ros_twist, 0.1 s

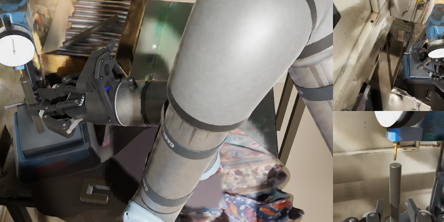R 489 72 165, 50 82 -29, 85 -52 0, 39. L 373 223 428, 47 -2 -88, 0 -100 2, 88. Camera -129 20 867, 60 -18 -78, -29 -96 0

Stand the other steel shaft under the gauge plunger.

right_twist: {linear: {x: -0.078, y: -0.126, z: 0.042}, angular: {x: 0.00, y: 0.00, z: 0.00}}
right_gripper: {position: 0.039}
left_twist: {linear: {x: 0.000, y: 0.000, z: 0.000}, angular: {x: 0.00, y: 0.00, z: 0.00}}
left_gripper: {position: 0.088}
